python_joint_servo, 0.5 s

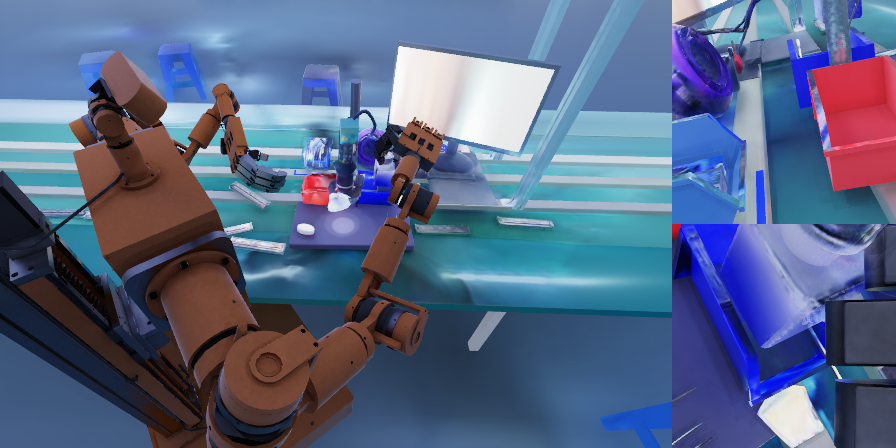R joints 158 -100 -114 -47 32 25 9, 658 73 204, -37 37 -85, -85 24 47, 33, tips -132 -51 133, -147 -105 128, -106 -117 123, -85 -143 112. L joints -100 -53 -119 89 -113 -135 -33, 405 428 102, 93 2 -37, 14 -94 31, 121, tips -131 38 143, -217 178 106, -191 209 105, -162 233 93. Camera 9 -557 845, 40 56 -72, 82 -58 0
right.servo_j([2.750, -1.745, -1.994, -0.819, 0.556, 0.442, 0.164])
right.gripper.move(0.033)
right.move_thumb(-0.132, -0.051, 0.133)
right.move_index(-0.147, -0.105, 0.128)
right.move_middle(-0.106, -0.117, 0.123)
right.move_ring(-0.085, -0.143, 0.112)
left.servo_j([-1.741, -0.917, -2.083, 1.557, -1.967, -2.363, -0.572])
left.gripper.move(0.121)
left.move_thumb(-0.131, 0.038, 0.143)
left.move_index(-0.217, 0.178, 0.106)
left.move_middle(-0.191, 0.209, 0.105)
left.move_ring(-0.162, 0.233, 0.093)

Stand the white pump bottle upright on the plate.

right.servo_j([2.612, -1.614, -1.931, -1.158, 0.523, 0.649, 0.184])
right.gripper.move(0.031)
right.move_index(-0.147, -0.105, 0.129)
right.move_middle(-0.105, -0.117, 0.123)
right.move_ring(-0.084, -0.143, 0.112)
left.move_thumb(-0.131, 0.037, 0.143)
left.move_middle(-0.191, 0.208, 0.106)
left.move_ring(-0.161, 0.233, 0.093)
